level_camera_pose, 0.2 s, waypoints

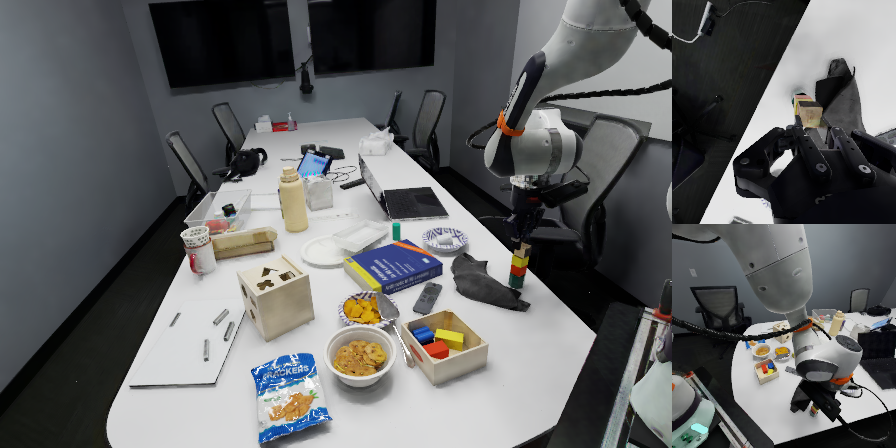R 451 487 834, 0 100 -1, -86 0 -50, 29. Camera 618, -4 42 91, 100 9 0
R613622459500600499414500450029

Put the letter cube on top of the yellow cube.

R613622460500600500414500449000
